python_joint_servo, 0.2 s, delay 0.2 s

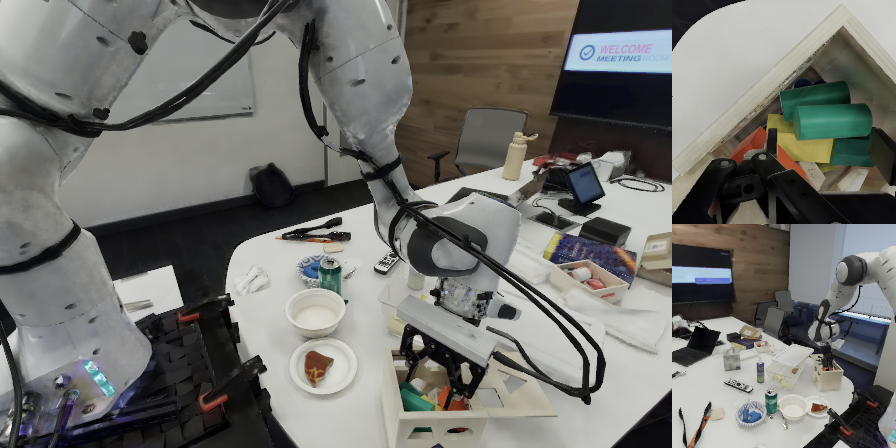R joints -13 43 -13 -113 -3 141 -38, 461 -262 120, -31 -7 -95, -29 96 2, 68. Camera 133 -493 636, 46 76 -46, 85 -52 0
arm.servo_j([-0.219, 0.757, -0.233, -1.968, -0.056, 2.452, -0.670])
arm.gripper.move(0.068)

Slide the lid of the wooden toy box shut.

arm.servo_j([-0.281, 0.572, -0.199, -2.047, -0.015, 2.458, -0.750])
arm.gripper.move(0.013)
